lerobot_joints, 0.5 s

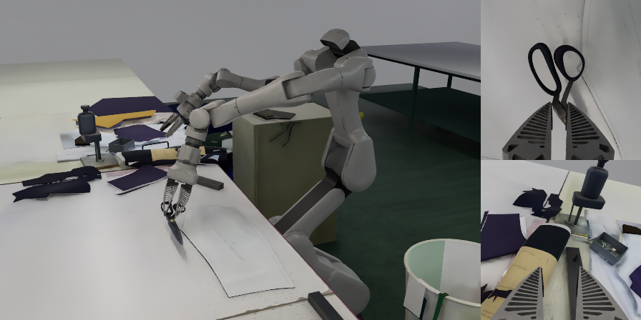R joints -78 -55 28 -91 19 -49 41, 568 -610 137, 73 1 -68, 16 -98 15, 64. L joints -22 24 116 -70 0 30 -56, 717 198 91, 39 20 -90, -87 40 -29, 27. Camera 1003 1692 833, -32 -88 -34, -94 34 0
{"right_j1.pos": -78.4, "right_j2.pos": -55.4, "right_j3.pos": 28.1, "right_j4.pos": -90.5, "right_j5.pos": 19.3, "right_j6.pos": -48.6, "right_j7.pos": 41.0, "right_grip.pos": 53, "left_j1.pos": -21.6, "left_j2.pos": 23.7, "left_j3.pos": 115.5, "left_j4.pos": -70.1, "left_j5.pos": -0.3, "left_j6.pos": 29.5, "left_j7.pos": -56.4, "left_grip.pos": 23}

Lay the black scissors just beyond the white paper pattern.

{"right_j1.pos": -78.4, "right_j2.pos": -55.4, "right_j3.pos": 28.1, "right_j4.pos": -90.5, "right_j5.pos": 19.3, "right_j6.pos": -48.6, "right_j7.pos": 41.0, "right_grip.pos": 53, "left_j1.pos": -13.7, "left_j2.pos": 22.7, "left_j3.pos": 112.6, "left_j4.pos": -51.8, "left_j5.pos": 1.0, "left_j6.pos": 22.1, "left_j7.pos": -52.6, "left_grip.pos": 13}
